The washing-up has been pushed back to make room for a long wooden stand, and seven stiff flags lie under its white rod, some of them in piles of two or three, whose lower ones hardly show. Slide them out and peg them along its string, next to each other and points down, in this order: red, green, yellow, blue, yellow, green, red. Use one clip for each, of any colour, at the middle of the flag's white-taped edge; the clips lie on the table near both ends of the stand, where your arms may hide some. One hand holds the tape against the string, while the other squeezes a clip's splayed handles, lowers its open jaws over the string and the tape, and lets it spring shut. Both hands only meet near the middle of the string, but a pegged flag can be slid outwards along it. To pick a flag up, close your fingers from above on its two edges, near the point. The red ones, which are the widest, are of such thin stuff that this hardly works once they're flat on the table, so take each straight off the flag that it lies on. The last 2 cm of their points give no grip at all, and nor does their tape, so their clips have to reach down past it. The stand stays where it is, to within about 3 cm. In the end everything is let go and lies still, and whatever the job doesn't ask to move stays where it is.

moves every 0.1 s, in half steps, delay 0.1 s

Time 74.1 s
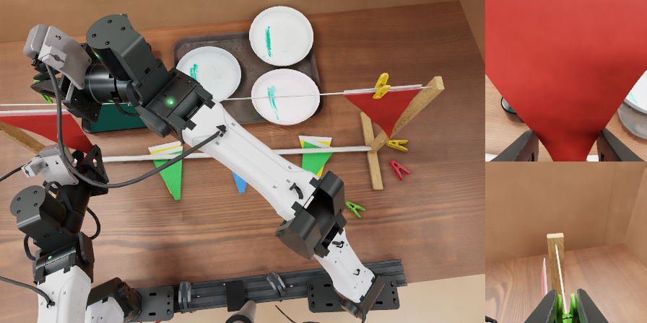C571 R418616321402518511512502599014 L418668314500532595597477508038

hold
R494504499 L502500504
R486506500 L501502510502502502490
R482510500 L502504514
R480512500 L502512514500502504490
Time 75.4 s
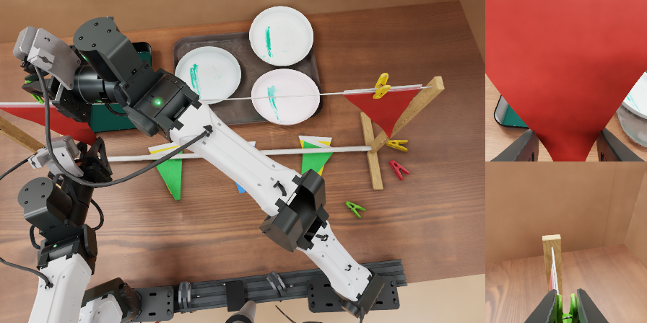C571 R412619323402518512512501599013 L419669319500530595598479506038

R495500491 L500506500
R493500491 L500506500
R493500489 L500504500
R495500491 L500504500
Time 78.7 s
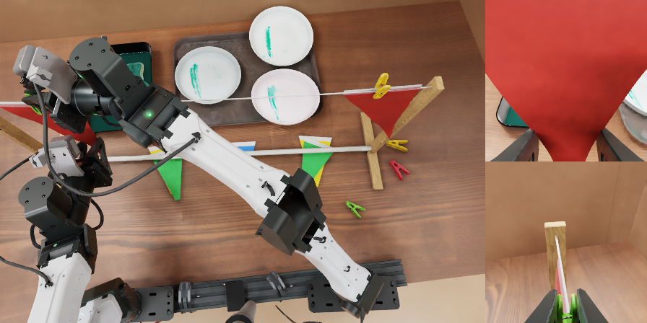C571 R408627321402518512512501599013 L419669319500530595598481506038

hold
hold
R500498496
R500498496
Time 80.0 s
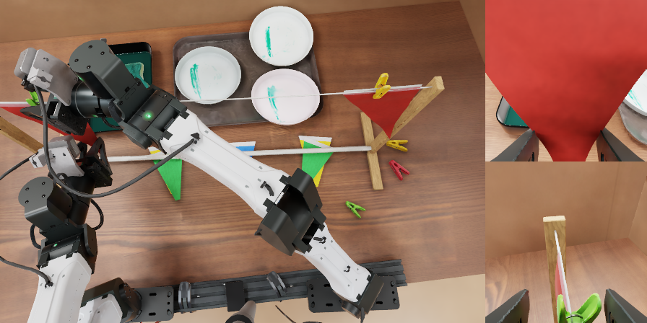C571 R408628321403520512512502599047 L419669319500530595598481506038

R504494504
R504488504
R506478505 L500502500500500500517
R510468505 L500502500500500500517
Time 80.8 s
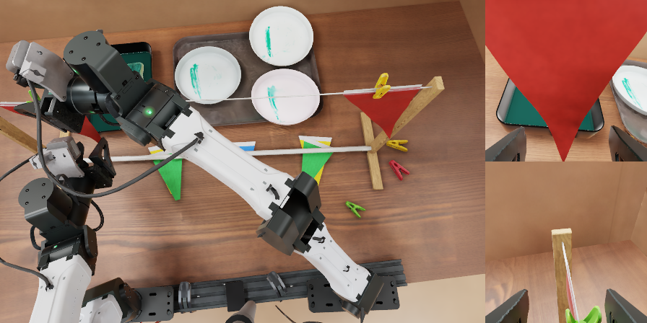C571 R409620319402519511511502599048 L419669317499531595598481507054

R566450499492512497511 L513508455492502499500
R600428507484520498511 L523512474486504500500
R640402525478532500506 L527516489480504502500
R666398544474542501500 L525504497481502504500
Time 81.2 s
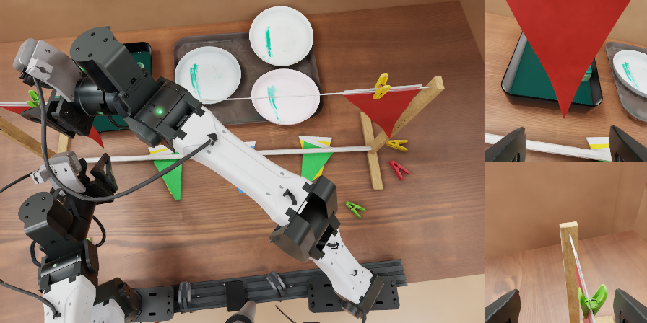C571 R417618317404525511514509599058 L421673310500539592597478509054

R677416557470548501500 L522492500483498506500
R673442559468548501500 L524490503483496508500
R666464560466546500500 L526496499479492506500
R665474560466544500500 L524498499475490505500
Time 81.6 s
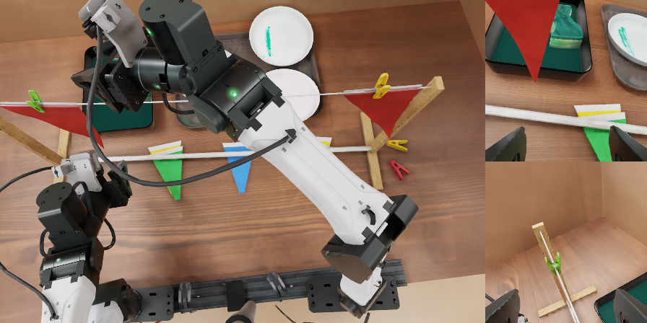C571 R445605324408529527534523591058 L429678308504554584598480508054

R667476558468544501500 L525504497473488505500
R667474552472544503500 L525504497473486505500
R666474546473544505500 L527506493474486503500
R667476540473542505500 L529506491474486503500
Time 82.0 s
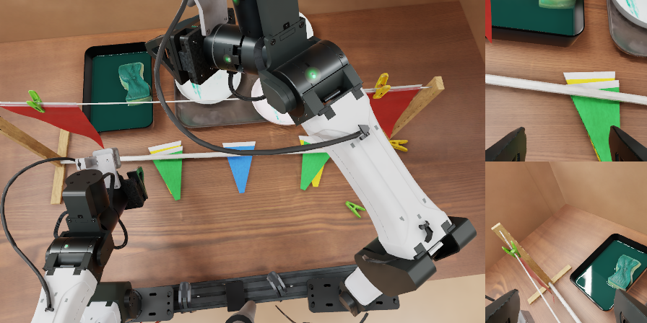C571 R472604334418537542555538574058 L437683305503570571598484512054

R665480536473542507500 L533508490474486503500
R663482536475542507500 L538510488472484503500
R662478530479542510500 L540508486472484503500
R662472526483542510500 L542508486474484501500
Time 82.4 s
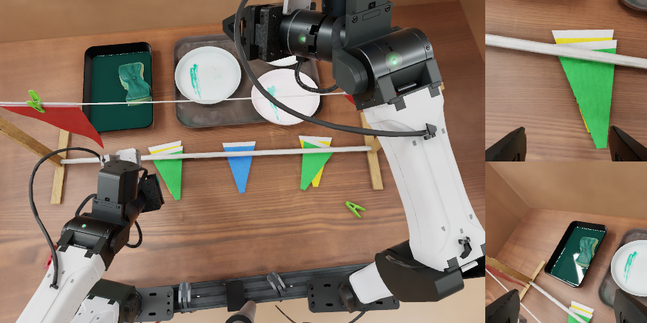C571 R500605342430547554571549550058 L445688300500584554598490515054

R663466520485542510500 L543508489476484501500
R661466515487544509500 L545510489474484501500
R659474515487544509500 L543508495476484501500
R659490517485544508500 L540506500478484502500
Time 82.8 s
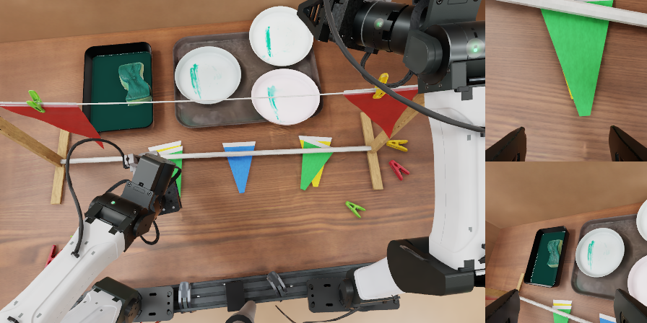C571 R529605346444553564579557522058 L453692295496593536598497520054

R659510519481546510500 L528500505486486500500
R658528523475546511500 L519496508492490499500
R657546521470548513500 L511490507498492498500
R655550519472548513500 L507490507
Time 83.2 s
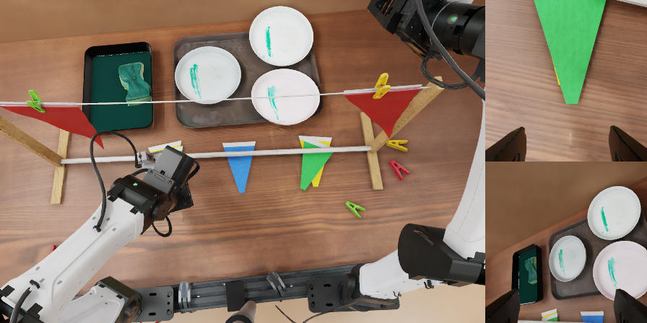C571 R556608347460560569578562492058 L457694294493596526597500525054

R652562508470550513500 L505490507
R651568502468550513500 L505490507
R643584497462552514500 L505490507
R637598497460554516500 L503490506
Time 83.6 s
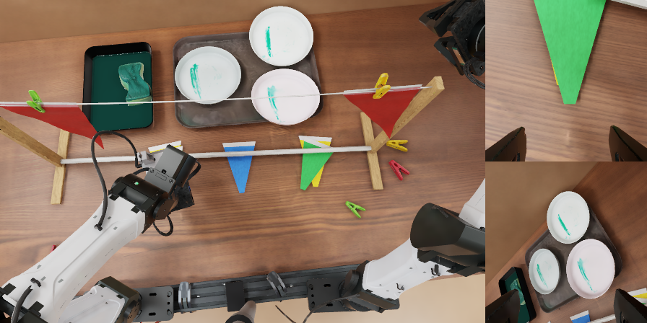C571 R580619347472569566566564461058 L457694295493596526596500527054

R621610493456554515500 L504494504
R608622486454554517500
R589642479447554520500
R579656478445554522500
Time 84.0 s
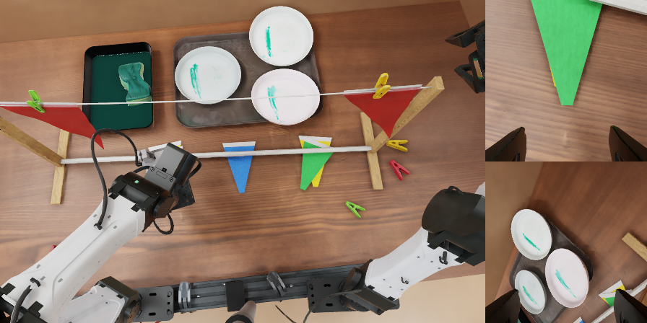C571 R597635346480580556546558433058 L458693295493596527596499527054

R563660475446554520500
R553662472446554518500
R538666466444554518500
R532668461444556518500
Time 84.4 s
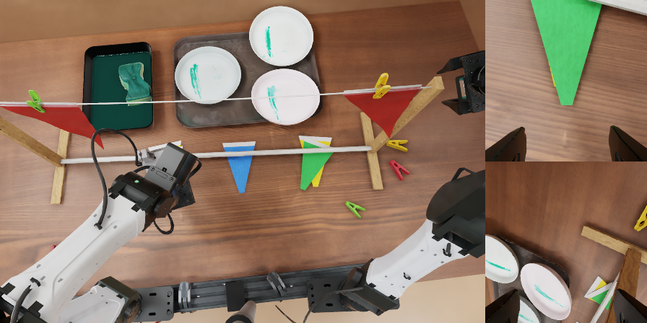C571 R603659342480591537521541411058 L458693295493596527596499527054

R527668457444554516500
R523662454446554514500
R523638458455546511500
R524618460461542510500
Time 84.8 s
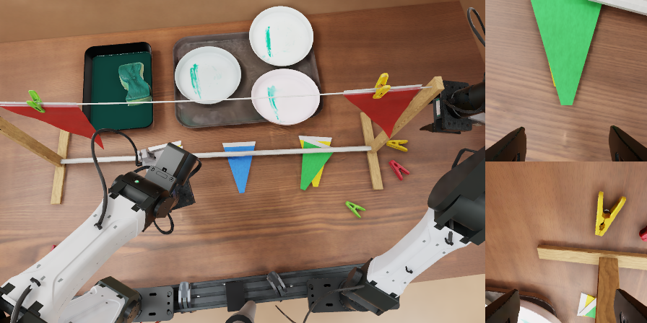C571 R604683337476596517495516401058 L458693295493596527596499527054

R526586469471532505500
R523564474477524504500
R518542480484514500500
R516530484488508499500
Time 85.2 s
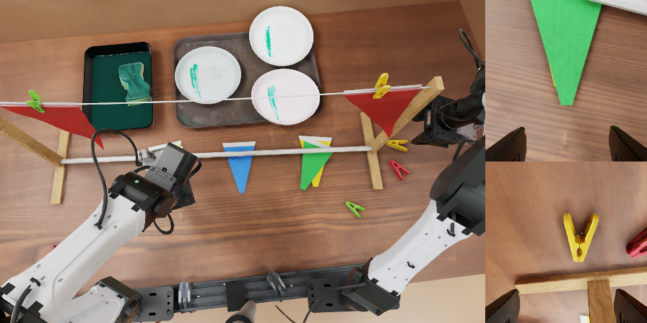C571 R605694334473596509480503402058 L458693295493596527596499527054

R516524486490506497500
R516524486490504497500
R516524486490504497500
R516524486490504497500
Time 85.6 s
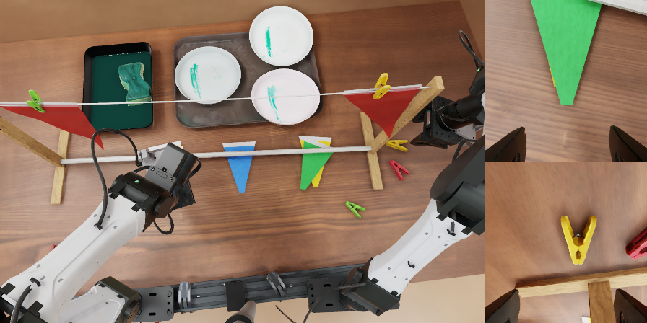C571 R605695334473596508478502402058 L458693295493596527596499527054

R513520487492502497500
R509512491
R504506496
hold
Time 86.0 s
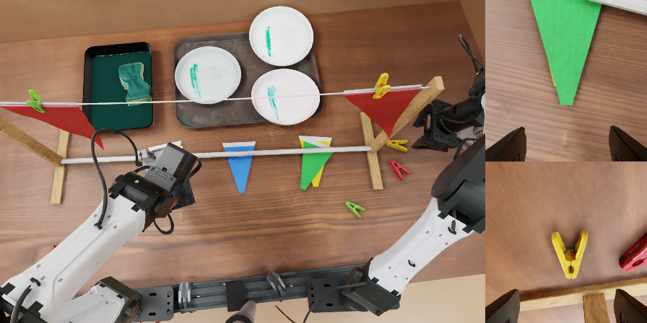C571 R607698332475597505477499403058 L458693295493596527596499527054

hold
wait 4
R500510500502498504500 L500506502496500500500
R500522500501496508500 L500512504492502499500
R500546498502494514500 L497528512483502494500
